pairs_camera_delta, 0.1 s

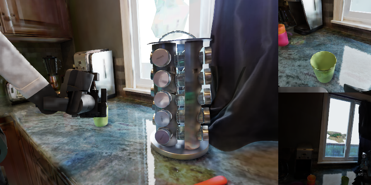R -174 82 600, 2 3 100, 100 -1 -2, 73. Camera 301, -5 -97 -23

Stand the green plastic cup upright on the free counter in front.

position x=+4 y=-1 z=-1 rotation rx=-1.3 ry=+1.2 rz=-0.8 grip=+1
